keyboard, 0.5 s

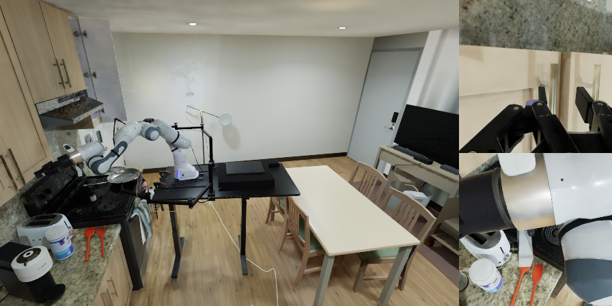R -1042 580 1035, -65 24 -72, 74 1 -67, 38. Camera 1212, 0 40 92, 100 0 0

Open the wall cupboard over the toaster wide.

-
